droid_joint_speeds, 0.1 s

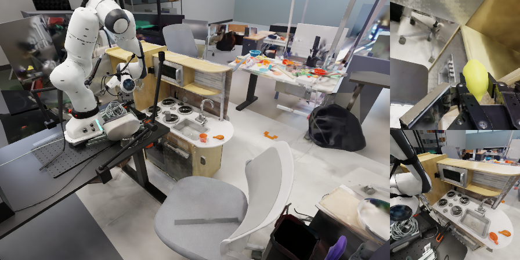R joints -49 31 54 -155 116 142 -42, 368 236 247, 34 84 -43, 84 -6 53, 34. Camera -317 -1081 903, 60 54 -60, 67 -74 1

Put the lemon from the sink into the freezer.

[0.28, 0.13, -0.01, 0.03, 0.47, -0.15, -0.23, 1.00]
